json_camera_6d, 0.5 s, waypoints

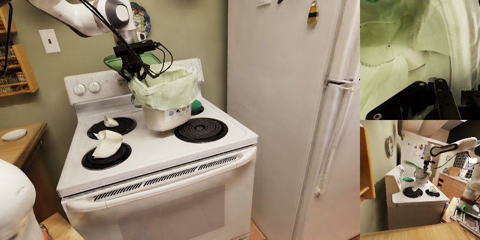R -171 -136 839, 16 89 43, -93 28 -24, 8. Camera 438, -9 -90 -42
{"arm": {"position": [-0.171, -0.136, 0.839], "rotation": [0.332, 0.363, -0.870, -0.930, 0.280, -0.238], "gripper": 0.008}}

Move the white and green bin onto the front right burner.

{"arm": {"position": [-0.072, -0.130, 0.803], "rotation": [0.426, 0.346, -0.836, -0.892, 0.318, -0.323], "gripper": 0.000}}
